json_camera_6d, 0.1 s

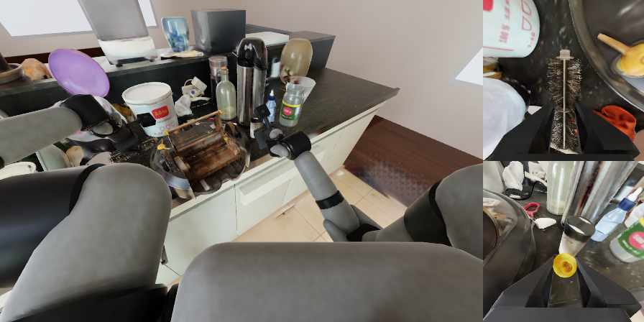R 72 -117 658, -31 -30 90, 88 -46 15, 35. L -381 -50 588, -8 34 94, 66 72 -20, 30. Base. Camera 458, 0 -70 -72
{"right": {"position": [0.072, -0.117, 0.658], "rotation": [-0.366, -0.835, -0.411, 0.876, -0.459, 0.151], "gripper": 0.035}, "left": {"position": [-0.381, -0.050, 0.588], "rotation": [0.747, -0.601, 0.283, 0.660, 0.723, -0.205], "gripper": 0.030}, "base": [0.000, 0.000, 0.000]}

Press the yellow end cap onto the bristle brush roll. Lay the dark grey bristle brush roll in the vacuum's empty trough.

{"right": {"position": [0.074, -0.117, 0.634], "rotation": [-0.525, -0.731, -0.436, 0.825, -0.563, -0.048], "gripper": 0.000}, "left": {"position": [-0.368, -0.074, 0.561], "rotation": [0.730, -0.611, 0.308, 0.675, 0.713, -0.186], "gripper": 0.000}, "base": [0.000, 0.000, 0.000]}
